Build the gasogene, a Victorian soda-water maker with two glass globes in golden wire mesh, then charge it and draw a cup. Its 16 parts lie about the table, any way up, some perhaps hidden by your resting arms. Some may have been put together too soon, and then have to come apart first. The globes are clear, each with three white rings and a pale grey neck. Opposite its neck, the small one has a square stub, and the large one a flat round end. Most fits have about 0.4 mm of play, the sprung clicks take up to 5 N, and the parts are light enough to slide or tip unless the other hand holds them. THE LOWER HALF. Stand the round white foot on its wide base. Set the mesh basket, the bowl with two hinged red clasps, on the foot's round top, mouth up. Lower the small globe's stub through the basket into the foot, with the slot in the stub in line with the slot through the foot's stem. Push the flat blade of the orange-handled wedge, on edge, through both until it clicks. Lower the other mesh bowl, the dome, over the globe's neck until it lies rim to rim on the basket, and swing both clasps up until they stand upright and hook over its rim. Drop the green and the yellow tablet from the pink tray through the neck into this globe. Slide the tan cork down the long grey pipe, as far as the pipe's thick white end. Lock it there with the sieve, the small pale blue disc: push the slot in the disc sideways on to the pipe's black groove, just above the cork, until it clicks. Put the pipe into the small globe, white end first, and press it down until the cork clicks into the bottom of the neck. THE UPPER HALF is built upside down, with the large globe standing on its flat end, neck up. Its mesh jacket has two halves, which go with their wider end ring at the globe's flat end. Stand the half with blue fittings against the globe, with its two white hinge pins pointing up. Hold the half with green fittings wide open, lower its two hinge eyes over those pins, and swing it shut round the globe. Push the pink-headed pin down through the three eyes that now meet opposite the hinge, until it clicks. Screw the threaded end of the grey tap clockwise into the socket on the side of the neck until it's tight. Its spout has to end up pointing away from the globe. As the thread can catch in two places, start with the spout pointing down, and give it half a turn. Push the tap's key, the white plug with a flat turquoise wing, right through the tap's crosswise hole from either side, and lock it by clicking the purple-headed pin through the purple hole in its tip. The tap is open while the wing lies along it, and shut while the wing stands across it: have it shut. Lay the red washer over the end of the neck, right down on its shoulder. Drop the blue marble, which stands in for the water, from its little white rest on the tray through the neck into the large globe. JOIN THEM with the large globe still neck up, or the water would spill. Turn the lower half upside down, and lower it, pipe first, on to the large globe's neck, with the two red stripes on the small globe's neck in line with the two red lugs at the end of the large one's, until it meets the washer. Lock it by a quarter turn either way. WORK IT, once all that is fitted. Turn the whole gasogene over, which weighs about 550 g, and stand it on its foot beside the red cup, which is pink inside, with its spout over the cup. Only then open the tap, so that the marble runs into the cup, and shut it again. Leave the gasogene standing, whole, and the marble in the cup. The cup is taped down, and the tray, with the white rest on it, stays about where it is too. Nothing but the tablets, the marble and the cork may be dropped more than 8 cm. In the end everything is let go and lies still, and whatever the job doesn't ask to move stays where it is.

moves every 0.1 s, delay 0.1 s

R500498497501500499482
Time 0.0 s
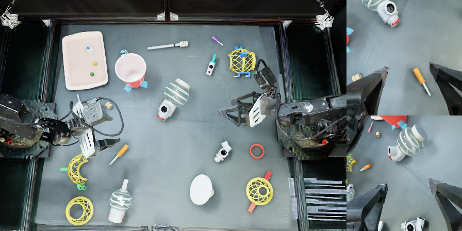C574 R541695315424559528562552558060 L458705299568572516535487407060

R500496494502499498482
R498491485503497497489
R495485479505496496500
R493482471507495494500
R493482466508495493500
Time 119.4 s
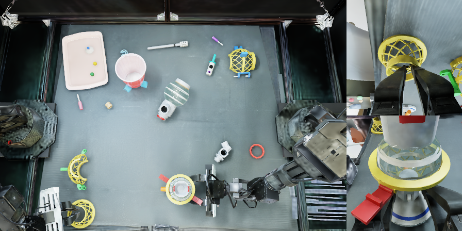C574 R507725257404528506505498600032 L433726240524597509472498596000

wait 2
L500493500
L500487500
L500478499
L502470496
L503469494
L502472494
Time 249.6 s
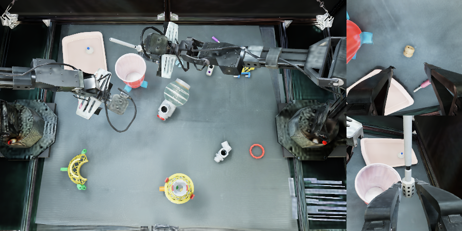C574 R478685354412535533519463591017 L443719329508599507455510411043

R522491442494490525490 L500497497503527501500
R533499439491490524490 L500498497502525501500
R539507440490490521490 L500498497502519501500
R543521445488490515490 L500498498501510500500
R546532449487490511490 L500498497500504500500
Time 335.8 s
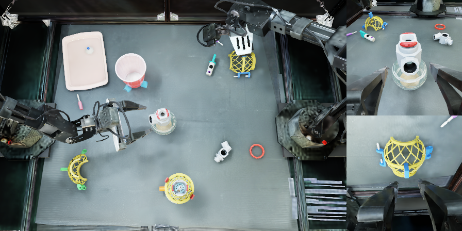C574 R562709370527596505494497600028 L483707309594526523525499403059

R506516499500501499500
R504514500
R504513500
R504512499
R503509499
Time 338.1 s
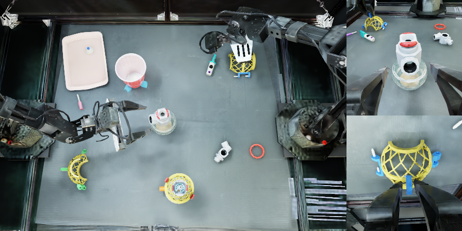C574 R564718370528596505494496600011 L483707309594526523524499403059

R500500500500500501493
R500500500500500500493
R500500500500500500493
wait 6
R500494500
R500488500
R500478501
R498470502
R496469504
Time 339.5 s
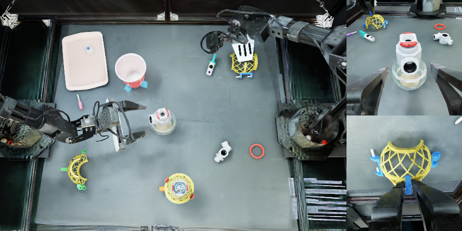C574 R566714369529596504495498600007 L483707309594526523524499403059

R496472504
R496481503
R496487503
R495491504
R495492504
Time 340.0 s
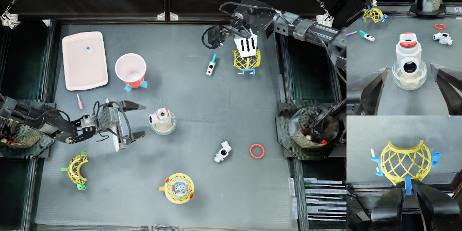C574 R566709369529596504495498600007 L483707309594526523524499403059

R495493504
R497495502
R498497502
R499498501
hold
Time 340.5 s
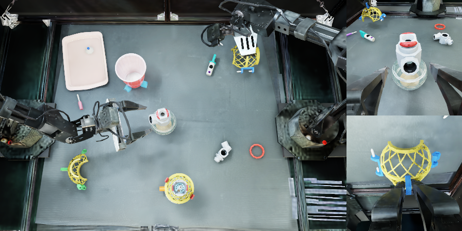C574 R565707370528596505495496600007 L483707309594526523524499403059

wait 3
R494496502502500503493
R488492505504500505493
R476483509508499510493
R466477512511498515493
R457472514513497518493
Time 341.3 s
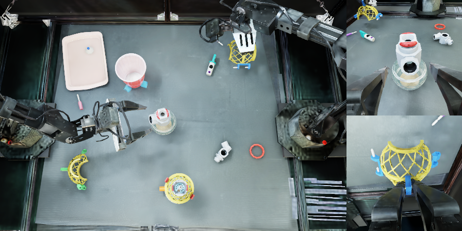C574 R560703372520597511495490599007 L483707309594526523524499403059

R453470514514497520493
R453467512514498520493
R453465510514498520493
R453463508513497520493
R453462506512497521493
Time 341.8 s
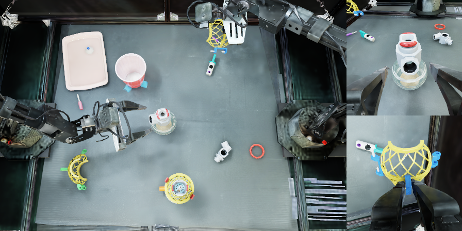C574 R542689378492595531497469595007 L483707309594526523524499403059

R454461504511497521493
R454459502510497521493
R455458498510497522493
R455456495509497522493
R457456492508497522493
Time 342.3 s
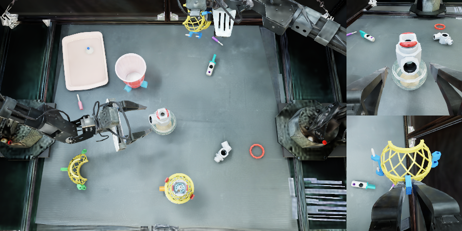C574 R523670379460580545505453588007 L483707309594526523524499403059

R458455489508496523493
R459455485507495524493
R460454481506495524493
R463455477505495524493
R464455473504495525493
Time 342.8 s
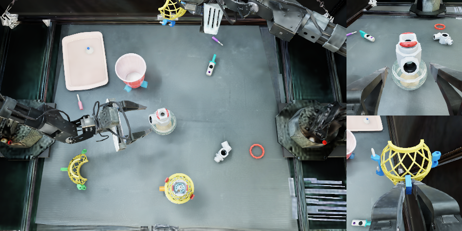C574 R509654374436560548515448584008 L483707309594526523524499403059

R468458468503494526493
R472464463501493526493
R477469457499492526493
R481472454498492526493
R491469432494488536493
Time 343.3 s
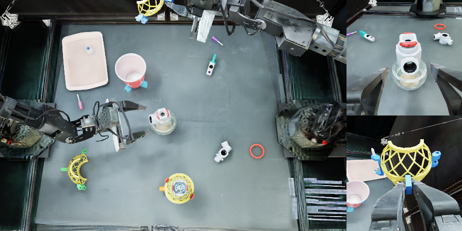C574 R498636360414528543527452584008 L483707309594526523524499403059

R500466411490483545493
R511480417488484540493
R517497434489486530493
R520520453489490519493
R521532461489491514493
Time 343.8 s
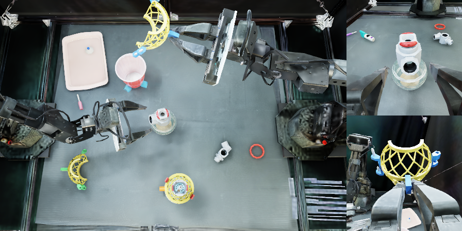C574 R503626328405479523527482595008 L483707309594526523524499403059

R518545467489492508493
R516552472490493504493
R513557478491494499493
R512559481492495497493
R509563484494496493493
